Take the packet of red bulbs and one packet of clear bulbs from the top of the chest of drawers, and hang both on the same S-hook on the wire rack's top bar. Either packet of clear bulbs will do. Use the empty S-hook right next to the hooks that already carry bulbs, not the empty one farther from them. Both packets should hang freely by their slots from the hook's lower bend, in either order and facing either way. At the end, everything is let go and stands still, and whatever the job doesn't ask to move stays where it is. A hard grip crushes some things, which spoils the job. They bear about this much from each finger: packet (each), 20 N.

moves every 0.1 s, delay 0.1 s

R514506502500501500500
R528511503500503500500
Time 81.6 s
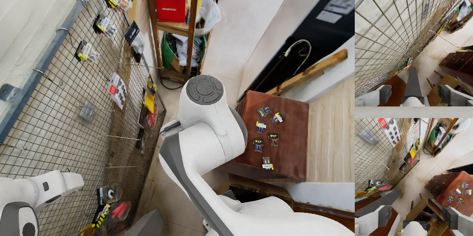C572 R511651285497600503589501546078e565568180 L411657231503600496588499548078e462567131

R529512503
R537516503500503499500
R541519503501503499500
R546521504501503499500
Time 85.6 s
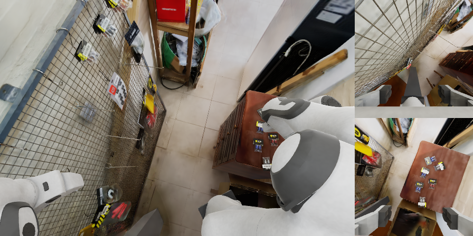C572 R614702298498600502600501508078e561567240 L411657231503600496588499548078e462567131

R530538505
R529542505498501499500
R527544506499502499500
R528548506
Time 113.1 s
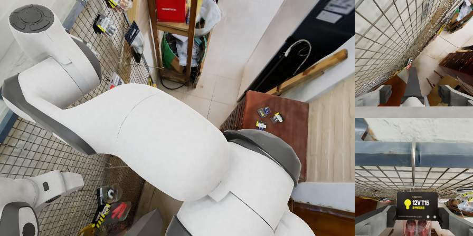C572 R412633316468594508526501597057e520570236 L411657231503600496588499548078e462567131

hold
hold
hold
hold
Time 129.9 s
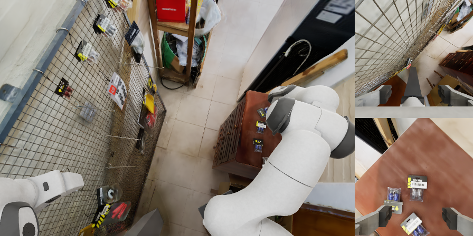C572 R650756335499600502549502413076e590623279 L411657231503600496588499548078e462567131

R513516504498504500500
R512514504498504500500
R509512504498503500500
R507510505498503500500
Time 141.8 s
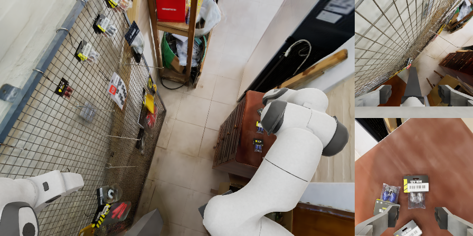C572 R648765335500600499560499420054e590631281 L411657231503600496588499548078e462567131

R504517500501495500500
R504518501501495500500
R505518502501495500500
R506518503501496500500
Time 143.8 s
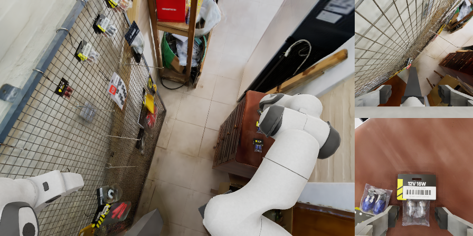C572 R649776335500600499563499423054e592640280 L411657231503600496588499548078e462567131

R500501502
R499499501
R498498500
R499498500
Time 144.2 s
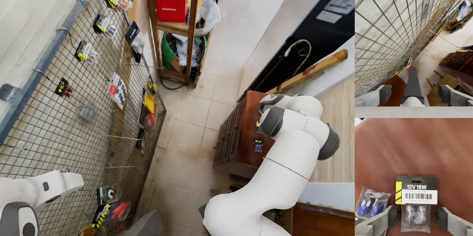C572 R649777335500600500564500423054e593642280 L411657231503600496588499548078e462567131

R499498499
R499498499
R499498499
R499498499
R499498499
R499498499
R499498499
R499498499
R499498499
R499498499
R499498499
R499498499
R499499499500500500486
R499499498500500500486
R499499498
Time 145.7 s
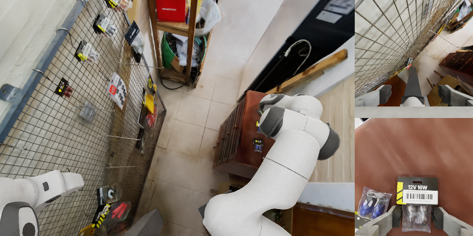C572 R649776335500600500564500423042e593641280 L411657231503600496588499548078e462567131

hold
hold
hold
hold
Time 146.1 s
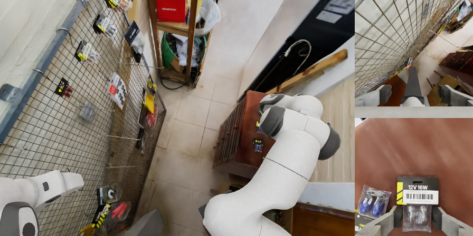C572 R649776335499600500564500423041e593641280 L411657231503600496588499548078e462567131

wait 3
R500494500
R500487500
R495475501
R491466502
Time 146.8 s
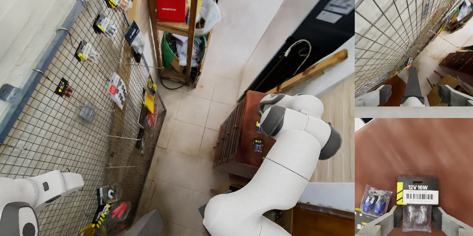C572 R649775335500600500564500423041e593639280 L411657231503600496588499548078e462567131

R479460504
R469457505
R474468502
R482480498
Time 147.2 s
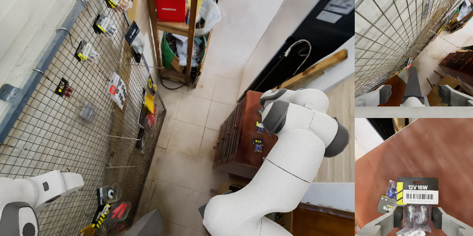C572 R644764338500600501566501425041e590630281 L411657231503600496588499548078e462567131

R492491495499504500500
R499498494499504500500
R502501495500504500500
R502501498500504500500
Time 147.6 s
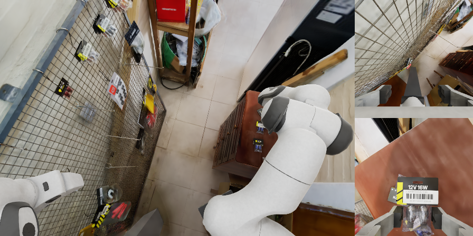C572 R640761337500600500566500425041e587624281 L411657231503600496588499548078e462567131

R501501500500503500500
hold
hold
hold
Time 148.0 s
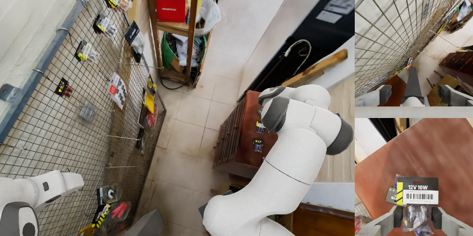C572 R641761336500600500564500423041e588624281 L411657231503600496588499548078e462567131

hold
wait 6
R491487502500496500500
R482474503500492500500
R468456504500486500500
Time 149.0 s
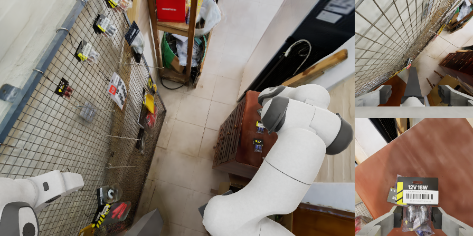C572 R640760337500600500564500424041e587623281 L411657231503600496588499548078e462567131

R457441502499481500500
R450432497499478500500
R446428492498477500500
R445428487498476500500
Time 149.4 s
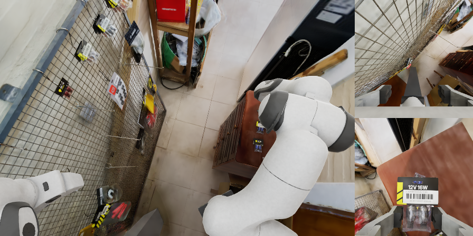C572 R630746343500600502575501434041e580612280 L411657231503600496588499548078e462567131

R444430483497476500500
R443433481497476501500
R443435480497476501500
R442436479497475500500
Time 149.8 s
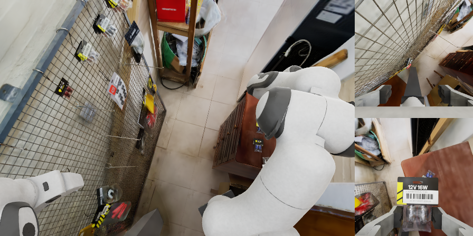C572 R614727344500600503587501450041e571594273 L411657231503600496588499548078e462567131

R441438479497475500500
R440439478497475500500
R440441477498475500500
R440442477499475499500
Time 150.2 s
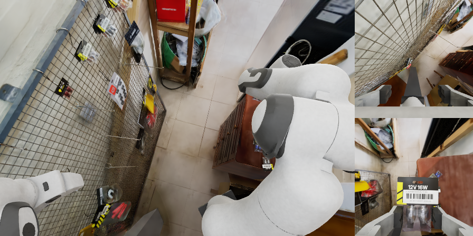C572 R596709343500600502595501469041e562581262 L411657231503600496588499548078e462567131

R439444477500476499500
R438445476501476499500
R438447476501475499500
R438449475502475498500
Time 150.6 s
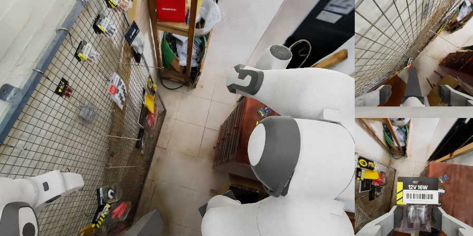C572 R577693341499600504599501489041e556571249 L411657231503600496588499548078e462567131

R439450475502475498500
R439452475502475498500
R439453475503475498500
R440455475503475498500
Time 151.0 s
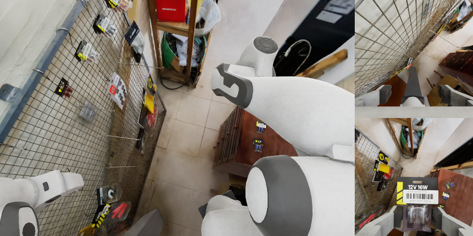C572 R557679338497600507599502510041e551565235 L411657231503600496588499548078e462567131

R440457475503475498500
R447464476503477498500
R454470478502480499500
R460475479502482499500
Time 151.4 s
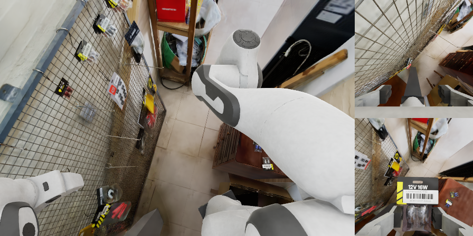C572 R538666334495599511595501531041e548562224 L411657231503600496588499548078e462567131

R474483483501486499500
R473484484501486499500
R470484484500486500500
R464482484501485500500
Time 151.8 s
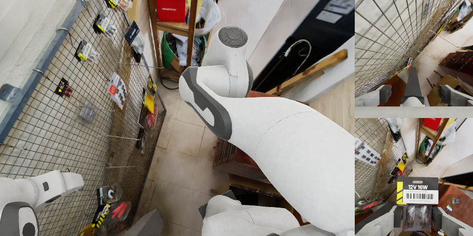C572 R527659332494599513591500542041e548561218 L411657231503600496588499548078e462567131

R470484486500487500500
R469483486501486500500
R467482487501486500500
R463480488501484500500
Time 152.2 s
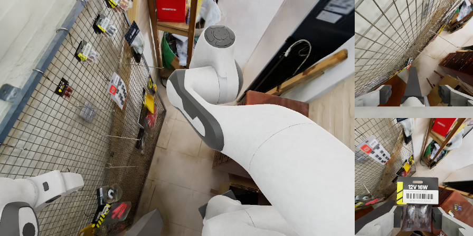C572 R517656329492599514586500551041e547561215 L411657231503600496588499548078e462567131

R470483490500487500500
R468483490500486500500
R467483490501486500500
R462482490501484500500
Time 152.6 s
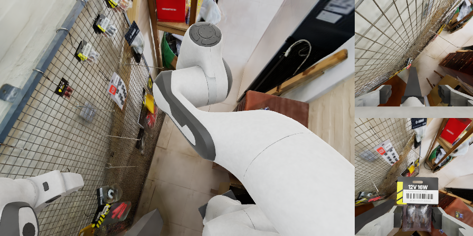C572 R505650326488598515579500561041e547561212 L411657231503600496588499548078e462567131

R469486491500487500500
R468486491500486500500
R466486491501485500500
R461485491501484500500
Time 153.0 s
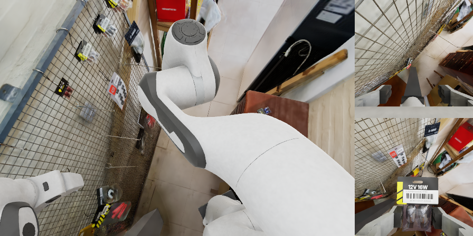C572 R494646324485598515572500570041e546561212 L411657231503600496588499548078e462567131

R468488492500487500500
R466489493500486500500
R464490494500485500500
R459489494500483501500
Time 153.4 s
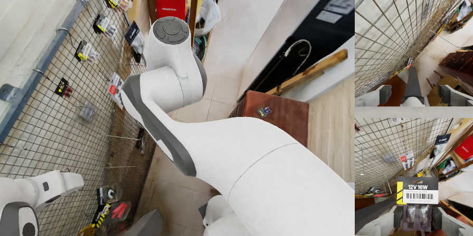C572 R483641321482597515564500577041e546561211 L411657231503600496588499548078e462567131

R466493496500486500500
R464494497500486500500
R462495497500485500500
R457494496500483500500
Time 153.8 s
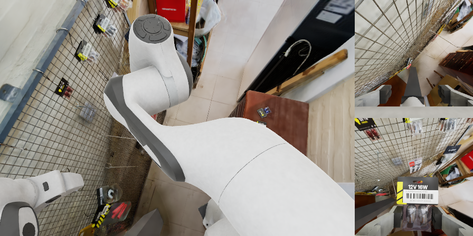C572 R472638319478597515554499584041e544561213 L411657231503600496588499548078e462567131

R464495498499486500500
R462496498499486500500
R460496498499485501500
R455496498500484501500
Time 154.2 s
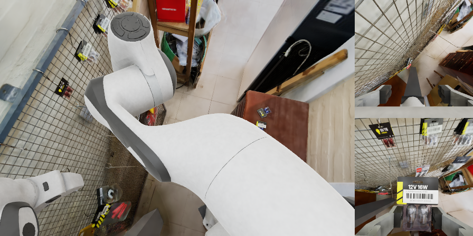C572 R460635317475596513544499590041e542561216 L411657231503600496588499548078e462567131

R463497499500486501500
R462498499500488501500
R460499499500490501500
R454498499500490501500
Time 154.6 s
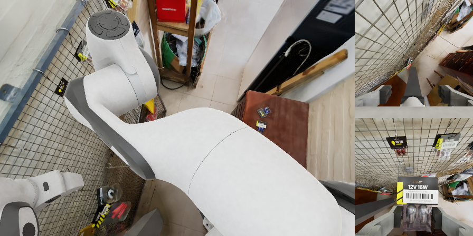C572 R449633315471595511534500594041e539562220 L411657231503600496588499548078e462567131

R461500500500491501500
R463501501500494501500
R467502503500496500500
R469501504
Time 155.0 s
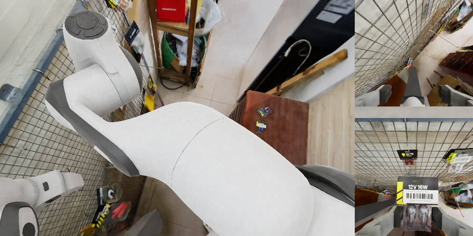C572 R438632313469595509528500596041e536563224 L411657231503600496588499548078e462567131

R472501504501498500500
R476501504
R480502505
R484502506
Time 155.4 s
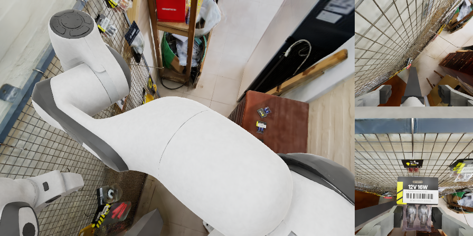C572 R430632312467594507527502596041e533564227 L411657231503600496588499548078e462567131

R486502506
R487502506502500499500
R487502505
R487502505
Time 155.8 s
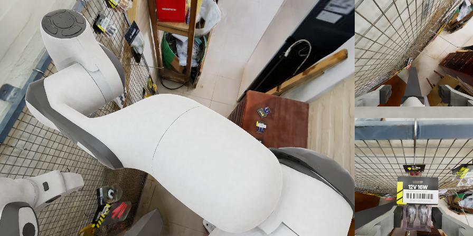C572 R427632312466594507527503596041e531565229 L411657231503600496588499548078e462567131

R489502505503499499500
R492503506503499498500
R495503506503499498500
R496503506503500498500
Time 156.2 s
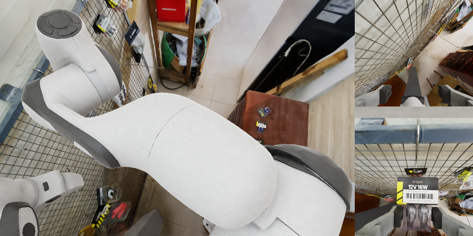C572 R424632311465594506527503596041e530565230 L411657231503600496588499548078e462567131

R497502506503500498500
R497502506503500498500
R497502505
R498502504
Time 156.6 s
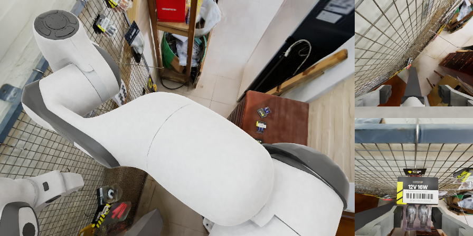C572 R424632312467594508527501596041e530566230 L411657231503600496588499548078e462567131

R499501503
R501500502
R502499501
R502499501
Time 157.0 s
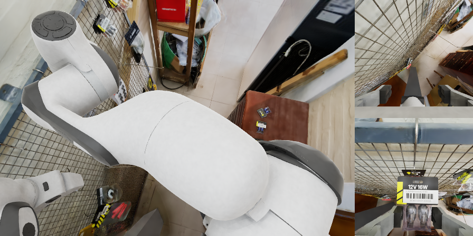C572 R423633313467594509527500596041e529566231 L411657231503600496588499548078e462567131

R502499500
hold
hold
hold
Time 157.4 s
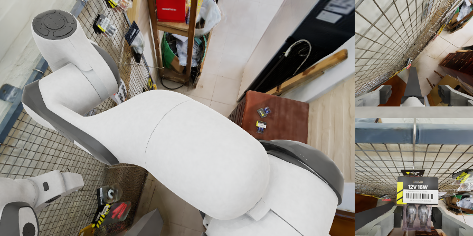C572 R423633313467594509527500596041e529566231 L411657231503600496588499548078e462567131

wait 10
R498499499
R495499499
R495498499
R493498500
R491498502
R491498502
R489499503
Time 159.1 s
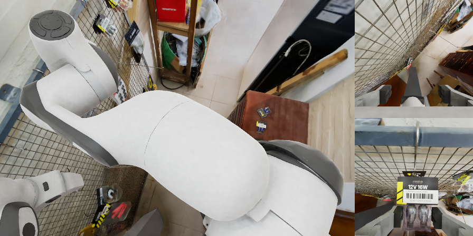C572 R422632313467594509526500596041e529566231 L411657231503600496588499548078e462567131

R487500504
R487501504
R487503504
R487505504
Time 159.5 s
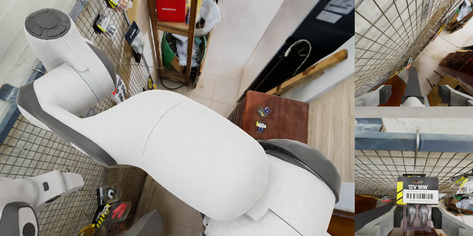C572 R421631313466594510527499596041e529566232 L411657231503600496588499548078e462567131

R488507504
R488508503
R489509503
R489509503
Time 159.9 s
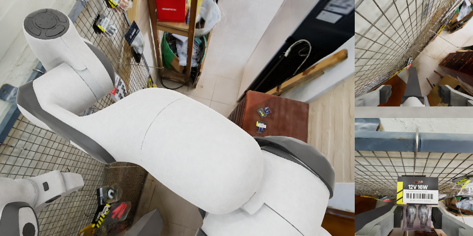C572 R420632314467594510527499596041e528567233 L411657231503600496588499548078e462567131

R489509503
R488509503
R488508502
R488507502
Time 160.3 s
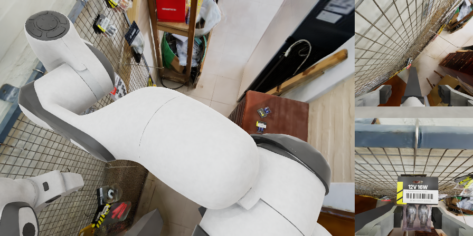C572 R420634314467594509527500596041e527567234 L411657231503600496588499548078e462567131

R489505503
R489504503
R490503503
R490503503
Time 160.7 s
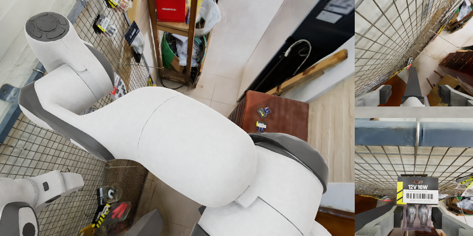C572 R419634314468594509526500596041e527568234 L411657231503600496588499548078e462567131

R491503503
R493503503
R497502503
R500501502
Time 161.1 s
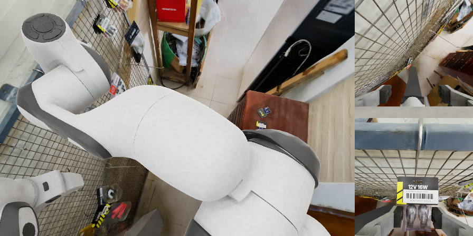C572 R417635314467594509526500596041e526568236 L411657231503600496588499548078e462567131

R501499501
R502498500
R501499499
R502499499
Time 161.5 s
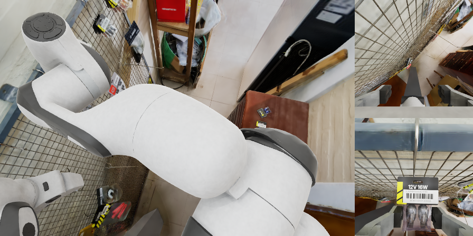C572 R417635315467594509527500596041e525569236 L411657231503600496588499548078e462567131

R502500498
R502500499
R502500499
R502500499
R502500499
R502500499
R502500498
R502500498
R502500498
R502500498
R502500498
R502500498
R501500499
R501499499
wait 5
R501502500500499499500
R502503500
R502504501501498498500
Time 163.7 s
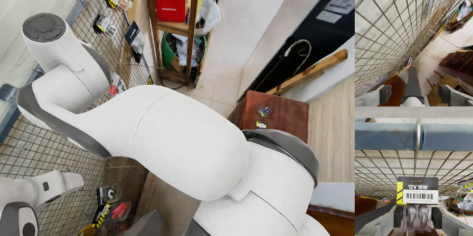C572 R417635314467594509527500596041e526568236 L411657231503600496588499548078e462567131

R503504501501498497500
R503503501502497497500
R504503501501497496500
R504503501501497496500
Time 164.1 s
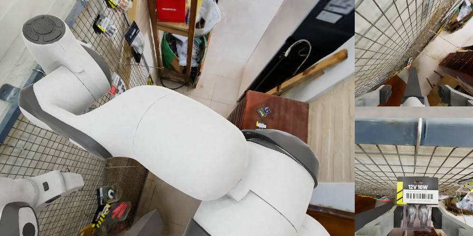C572 R418636314469595510526498597041e526568236 L411657231503600496588499548078e462567131

R504503500501497496500
R504503500501497496500
R504503500501497496500
R504502500500498497500
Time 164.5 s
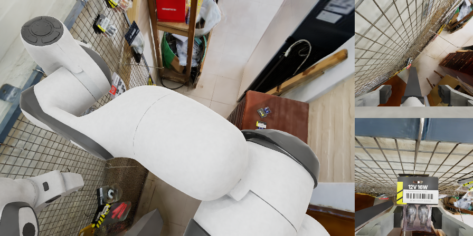C572 R419637314471595511524496597041e526568236 L411657231503600496588499548078e462567131

R503501500500498497500
R503501501
R503501501
R503501500
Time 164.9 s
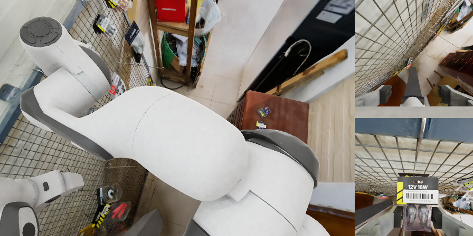C572 R419637314472595511523495597041e526568236 L411657231503600496588499548078e462567131

R503501501
R502501501
R501502502
R500502502
